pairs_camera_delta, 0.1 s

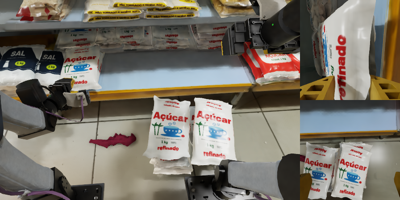R 241 -124 432, -5 10 99, 100 -4 5, 92. L -293 -51 676, 20 -53 82, 6 85 53, 33. Camera 603, 1 -54 -84

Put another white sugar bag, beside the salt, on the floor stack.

R: position x=+0 y=+0 z=+0 rotation rx=-0.1 ry=+0.0 rz=+0.0 grip=+1 | L: position x=-1 y=+2 z=-7 rotation rx=+0.5 ry=-1.0 rz=-0.5 grip=-33
